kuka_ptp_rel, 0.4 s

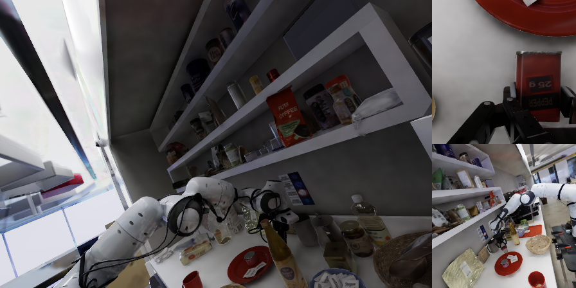R joints -11 66 13 -60 1 111 50, 709 15 40, -22 23 -95, 80 60 -4, 46. Camera 141 -663 557, 58 81 10, 76 -49 -43

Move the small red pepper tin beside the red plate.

PTP_REL {A1 0.04, A2 0.10, A3 -0.01, A4 0.10, A5 -0.04, A6 -0.01, A7 0.00}
GRIP(6.1)
